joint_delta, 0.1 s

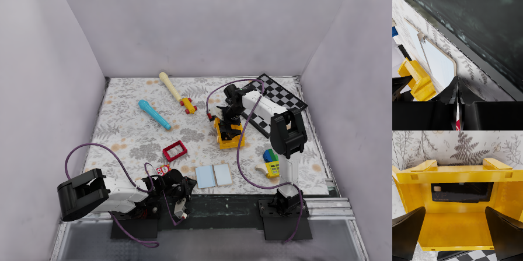R joints 25 120 96 -59 -20 -70, 368 -106 60, -4 35 -94, 99 11 0, 92. L joints -65 65 4 17 13 102, 111 63 11, 11 -73 -67, -9 66 -74, 0. Camera -195 54 953, 53 0 -85, -1 -100 -1

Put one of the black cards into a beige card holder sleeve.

R519524487525549541501 L501503501497502501500
